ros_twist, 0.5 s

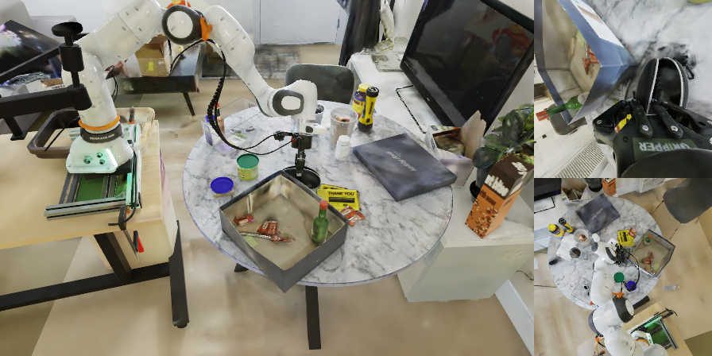R 634 -227 54, -20 -50 -84, 26 80 -54, 16. Camera 307 -1080 907, 17 71 -68, 97 -24 -1

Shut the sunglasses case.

twist: {linear: {x: -0.001, y: 0.000, z: -0.002}, angular: {x: 0.01, y: 0.01, z: 0.01}}
gripper: {position: 0.043}
